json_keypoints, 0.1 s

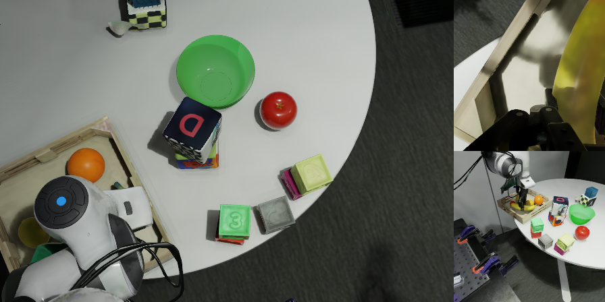R 538 109 51, -2 -1 -100, 80 60 -2, 33. Camera 348 -27 1070, 24 -11 -96, -42 -91 0
{"arm": {"points": [540.5, 109.6, 170.6, 517.4, 93.0, 51.1, 559.3, 124.6, 50.2]}}

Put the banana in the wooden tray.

{"arm": {"points": [539.0, 109.5, 154.7, 530.5, 102.6, 34.7, 547.0, 114.6, 34.6]}}
